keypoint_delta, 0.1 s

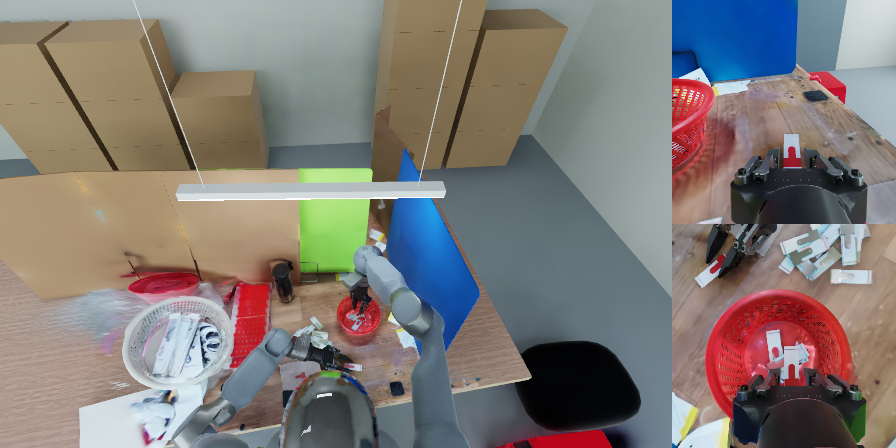R 89 1252 676, -6 99 -15, -69 7 72, 31. L 54 1288 470, 87 48 -11, -12 1 -99, 32. Camera 1296, 0 73 68, 100 0 0

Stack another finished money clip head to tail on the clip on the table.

R494503496502499495496499502 L500500500500500495501500504
